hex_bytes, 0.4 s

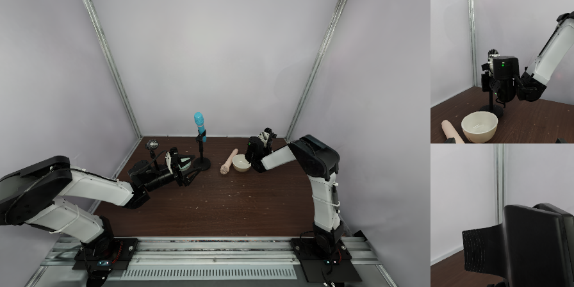R 312 494 652, 71 0 70, 70 -1 -71, 24. L -73 421 407, 89 -18 42, 42 0 -91, 73. Camera 670, 1 62 79, 100 -2 0

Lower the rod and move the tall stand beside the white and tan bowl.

AC78647CD8698288DAFFF800800800800800800327
